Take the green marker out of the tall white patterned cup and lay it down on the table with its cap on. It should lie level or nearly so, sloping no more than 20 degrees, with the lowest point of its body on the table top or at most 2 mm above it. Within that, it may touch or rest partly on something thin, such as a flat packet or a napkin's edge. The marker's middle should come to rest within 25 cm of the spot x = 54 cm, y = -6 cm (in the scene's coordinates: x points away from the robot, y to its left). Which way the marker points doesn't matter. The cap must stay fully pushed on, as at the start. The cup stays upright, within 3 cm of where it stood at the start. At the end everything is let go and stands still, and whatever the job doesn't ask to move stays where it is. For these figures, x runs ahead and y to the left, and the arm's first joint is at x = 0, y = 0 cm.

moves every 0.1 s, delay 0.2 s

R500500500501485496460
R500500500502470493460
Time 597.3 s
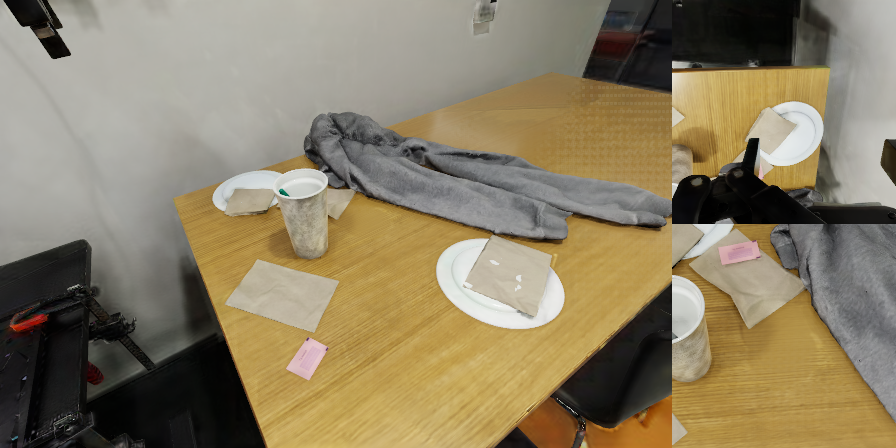C539 R408518370492597524447476581088e346426258

R500500500504452488460
R501500500505440485460
R502501500505432483460
R502501499506429482467
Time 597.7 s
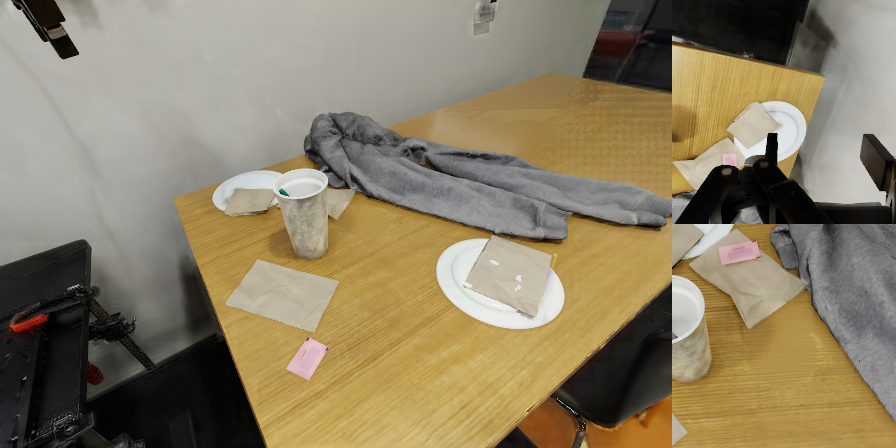C539 R408518370492597524418480554054e348425257

R502502500506427482478
R502502500506427482488
R512507499504441487500
R524513498502456492500
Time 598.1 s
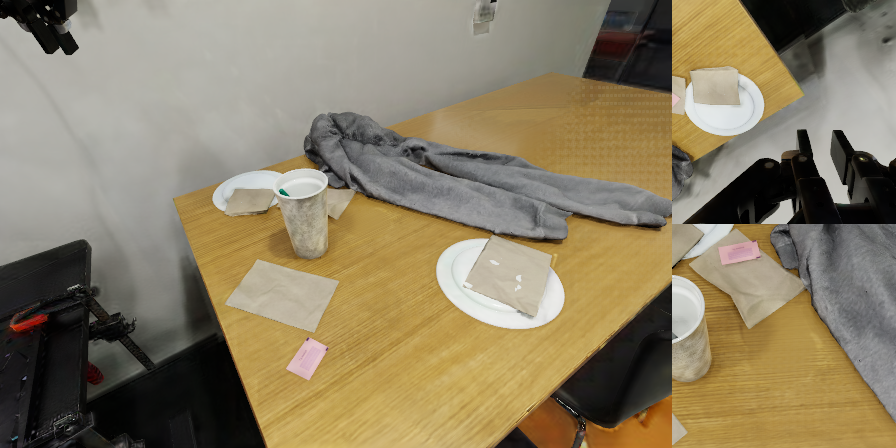C539 R408518369491597524401495485021e355425254

R536518497501466495500
R544521498500470497500
R535515501499479498500
R536516502498479498500
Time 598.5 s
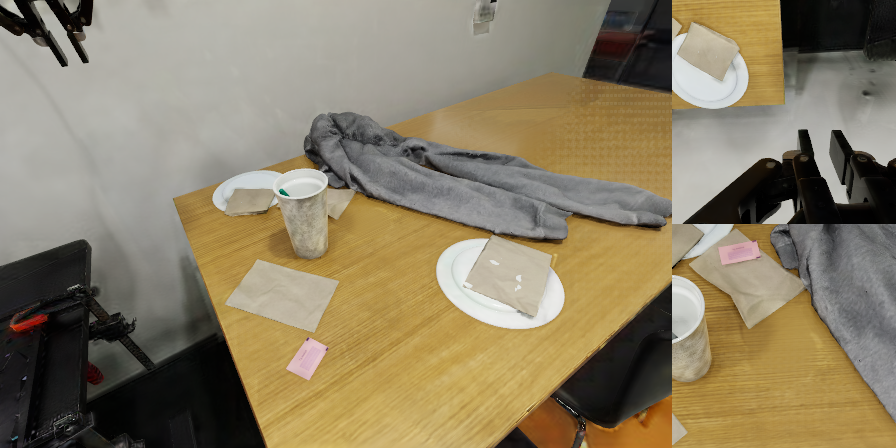C539 R415522367488597522415501447021e362423256

R538516503498477498500
R530512503499482498500
R535514502498480499500
R538516500498478498500
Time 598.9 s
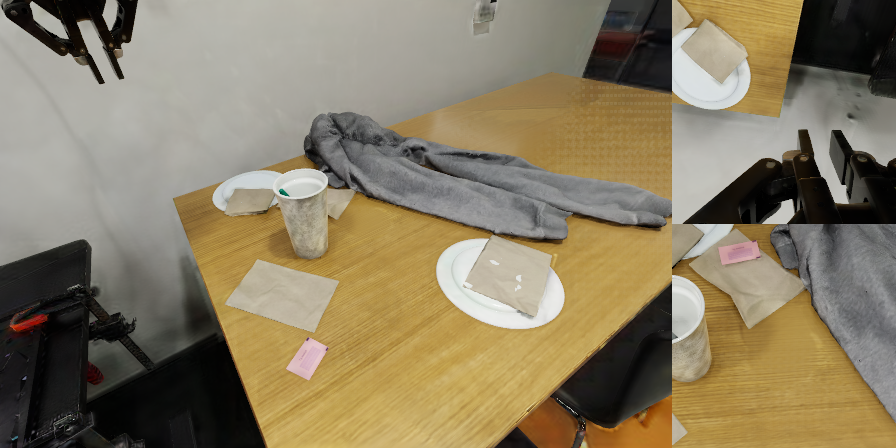C539 R424528366485597519427502432021e368421263

R530511501498482499500
R534514499497480499500
R537516499497478499500
R530511499497482499500
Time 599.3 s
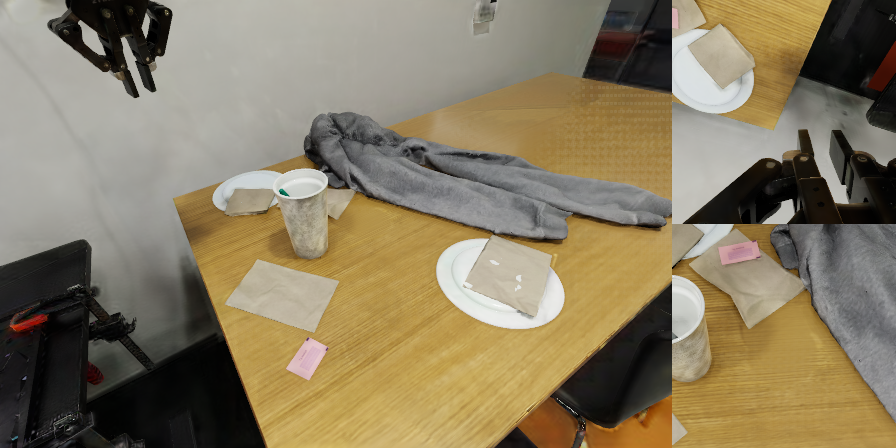C539 R432532366483597517438503421021e373420270

R534514498497480500500
R536516498497478500500
R529512499498482500500
R533515499498481500500
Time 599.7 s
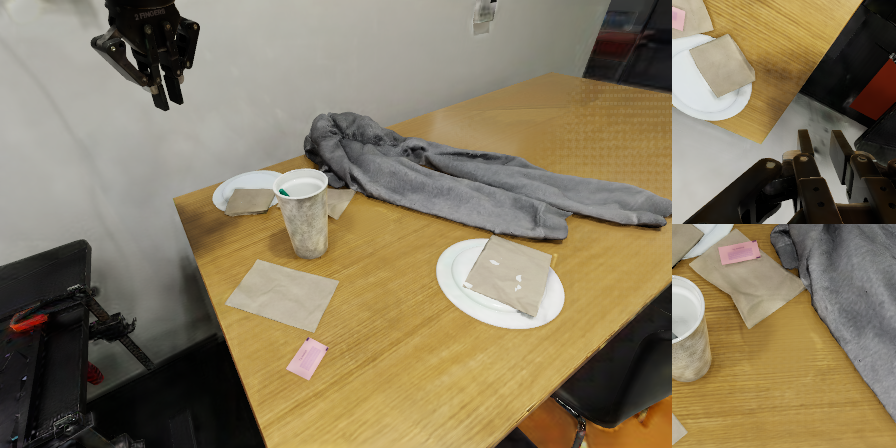C539 R442537365482598512456503410021e379420280

R536517500498478500500
R528512501498482501500
R532514500498481501500
R535517500499479501500
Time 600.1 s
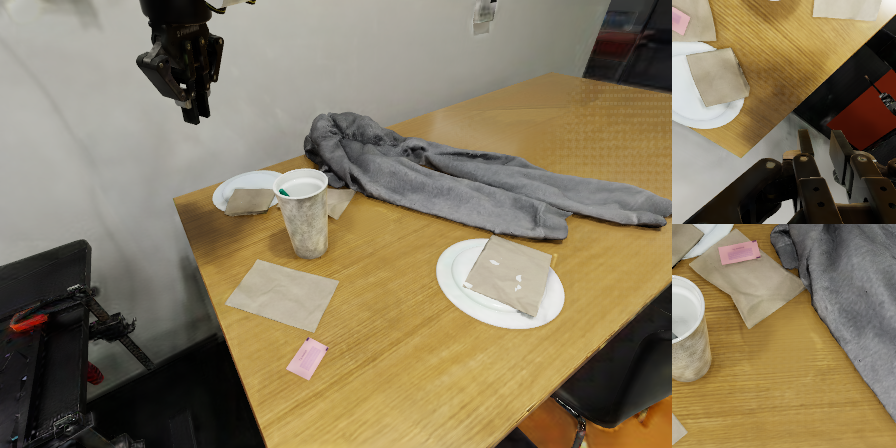C539 R451542363482598507474502404021e384422288

R529512501499483501500
R533516499499482501500
R536518499499479502500
R528513500500483502500
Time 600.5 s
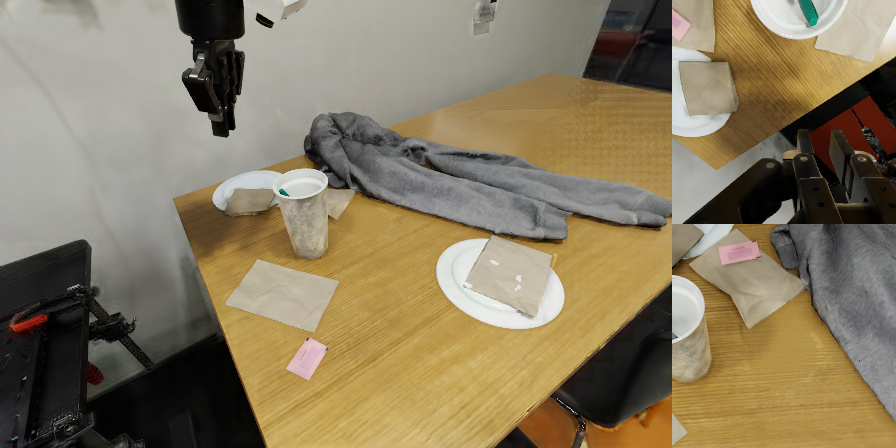C539 R458547363483598502490500401021e388424296

R530516500500483502500
R529516501500483502500
R527515501500484502500
R525514501500485502500
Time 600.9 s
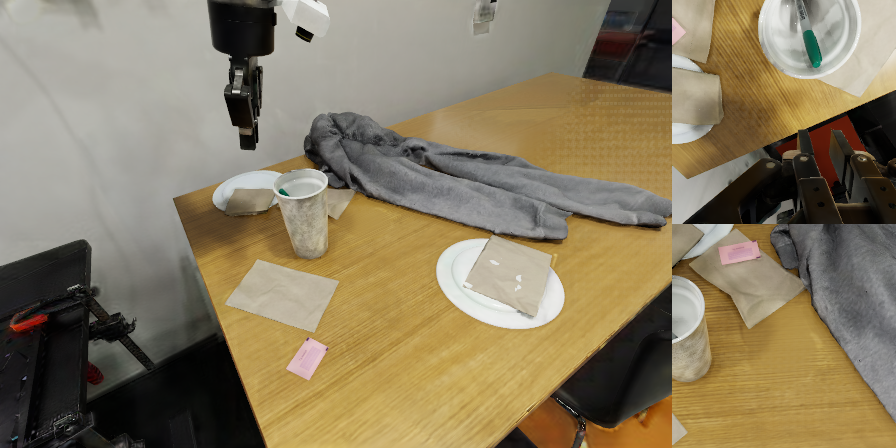C539 R466552361484599498507499400021e392427303

R521513502501487502500e525512507
R517510503501489502500
R516507501500491502500
R515504500500493501500
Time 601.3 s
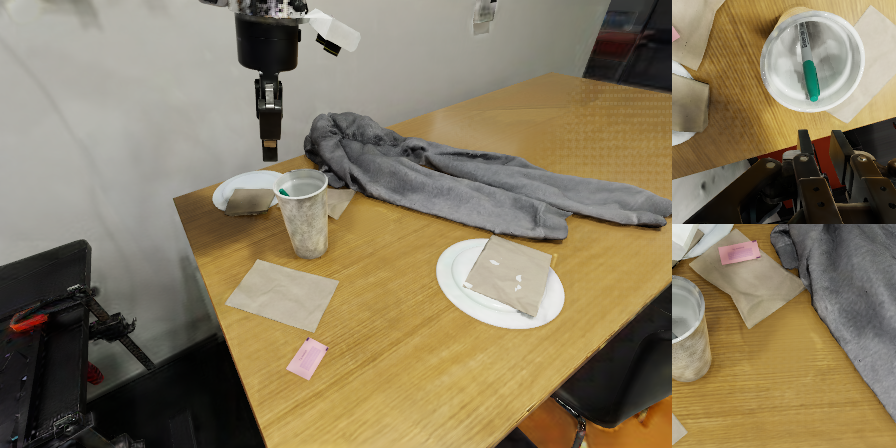C539 R473557361483598496522500403021e398431307

R513503500500493500500
R512504500500493500500
R512505500500493500500
R513506500500493500500
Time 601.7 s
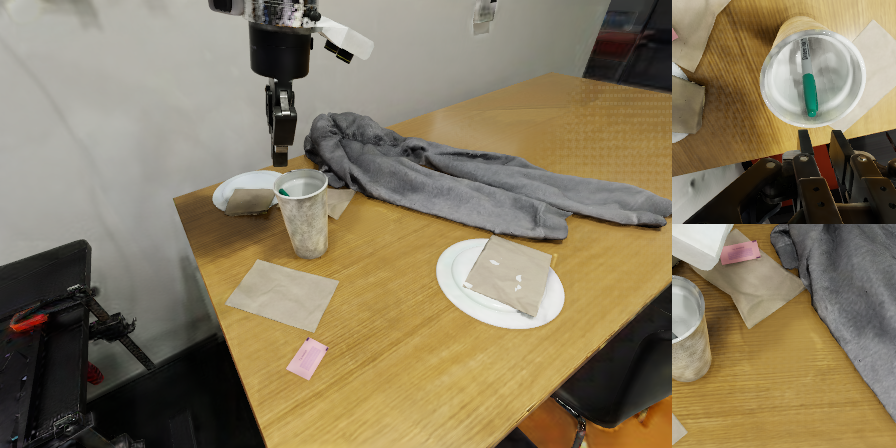C539 R475559361483598495528500404021e403432305

R511505500500495500500
R509503501500496500500
R507502502
R506500502
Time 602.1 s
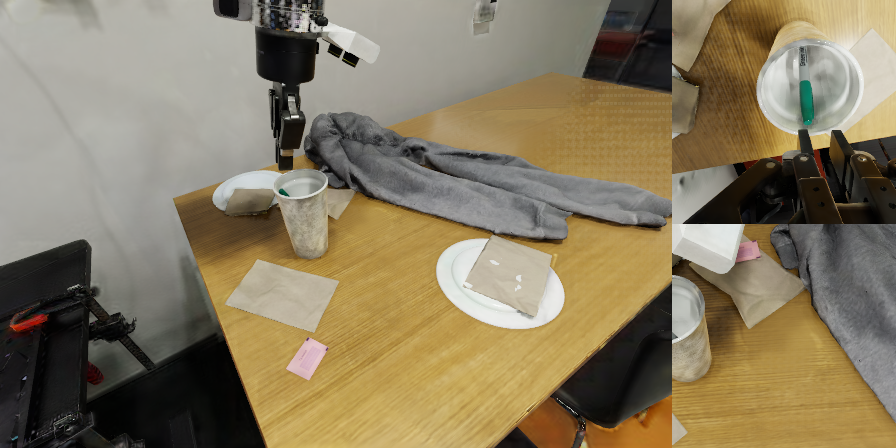C539 R477560361483598494532500405021e406433303

R506500502
R506500501
R505500500
R503500499
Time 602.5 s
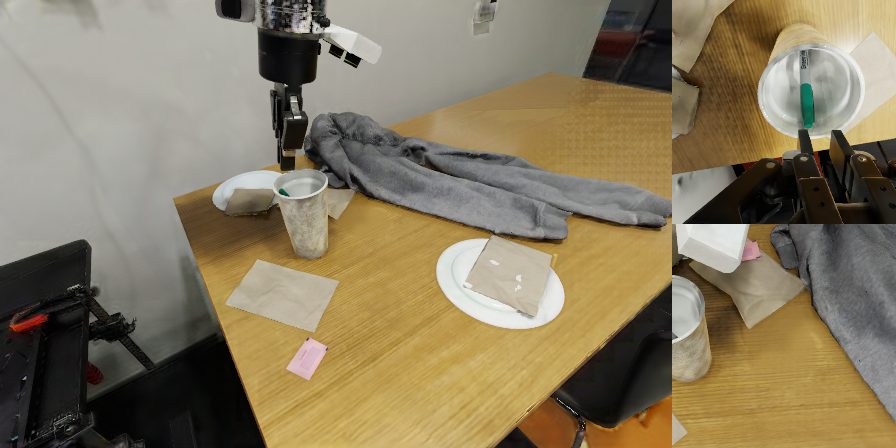C539 R478560361483598494533500406021e407433303

hold
hold
hold
hold
